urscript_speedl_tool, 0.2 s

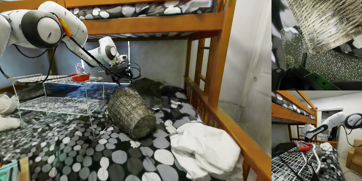R -75 266 948, 34 92 21, -94 31 16, 87. Camera 549, -1 31 95, 100 2 0

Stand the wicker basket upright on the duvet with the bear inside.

speedl(in_tool([0.010, -0.006, 0.091, 0.00, 0.04, 0.07]), a=5)
rq_move(1)
